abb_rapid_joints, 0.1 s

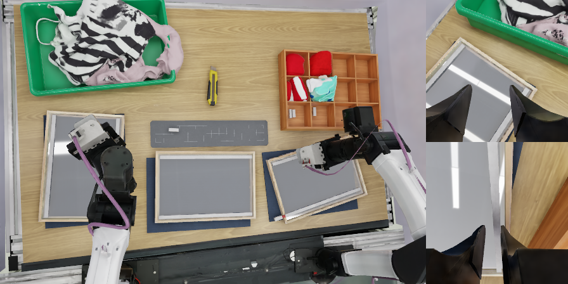R joints 2 106 74 -60 -14 -103, 328 -283 35, -7 25 -97, 97 25 -1, 19. L joints -5 80 38 13 -34 -18, 380 357 113, 76 50 -41, 55 -84 0, 47. Camera 304 199 864, 7 -18 -98, -2 -98 18
T_ROB_R: MoveAbsJ [2.3,106.0,73.6,-60.1,-14.3,-102.9], vmax, fine, tool0;
T_ROB_R: g_MoveTo 19.2;
T_ROB_L: MoveAbsJ [-5.3,80.4,37.9,13.2,-33.9,-18.3], vmax, fine, tool0;
T_ROB_L: g_MoveTo 47.0;

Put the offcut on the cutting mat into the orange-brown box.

T_ROB_R: MoveAbsJ [4.5,104.2,80.7,-67.5,-16.8,-99.6], vmax, fine, tool0;
T_ROB_R: g_MoveTo 18.6;
T_ROB_L: g_MoveTo 47.6;
